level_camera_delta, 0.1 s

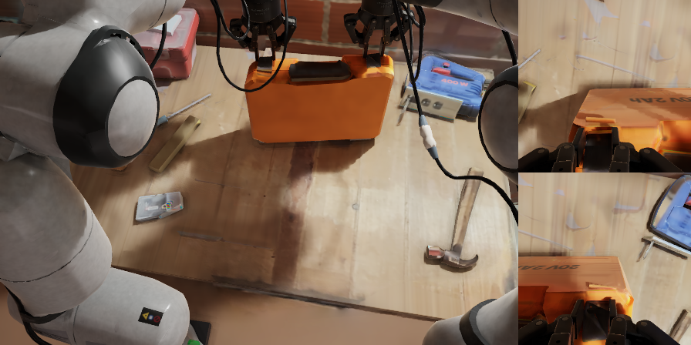R 194 641 692, 2 100 1, 100 -2 -3, 31. L -36 647 705, 0 100 2, 100 0 -4, 32. Camera 915, -7 85 53, 100 8 0

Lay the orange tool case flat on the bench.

R496508440497500502469 L497503442496500500468
